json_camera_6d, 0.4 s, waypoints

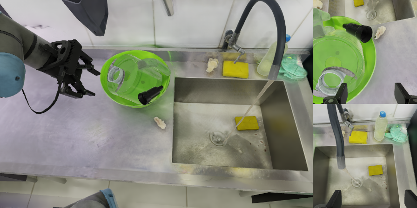R 398 -65 403, 5 -1 100, 100 7 -5, 88. L -199 -65 635, 50 33 80, -14 94 -30, 68. Camera 1017, -4 -48 -87
{"right": {"position": [0.398, -0.065, 0.403], "rotation": [0.068, -0.998, -0.009, 0.996, 0.068, -0.051], "gripper": 0.088}, "left": {"position": [-0.199, -0.065, 0.635], "rotation": [0.857, -0.035, -0.514, -0.140, 0.944, -0.298], "gripper": 0.068}}

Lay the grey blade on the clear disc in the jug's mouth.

{"right": {"position": [0.398, -0.065, 0.403], "rotation": [0.068, -0.998, -0.009, 0.996, 0.068, -0.051], "gripper": 0.088}, "left": {"position": [-0.214, -0.053, 0.599], "rotation": [0.883, -0.015, -0.470, -0.151, 0.937, -0.314], "gripper": 0.088}}
